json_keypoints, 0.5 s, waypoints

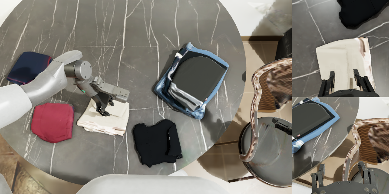R 356 -446 187, 75 29 -60, 35 -94 -1, 72. L 397 184 65, -17 -28 -94, -97 21 11, 43. Camera 124 21 880, 38 2 -93, 5 -100 0
{"right": {"points": [266.5, -480.4, 259.6, 339.8, -402.8, 188.0, 372.0, -489.3, 186.7]}, "left": {"points": [417.2, 217.2, 178.7, 366.2, 190.0, 69.0, 427.2, 177.0, 61.8]}}

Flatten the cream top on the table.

{"left": {"points": [416.4, 217.4, 175.0, 365.0, 189.8, 65.4, 426.6, 176.6, 58.2]}}
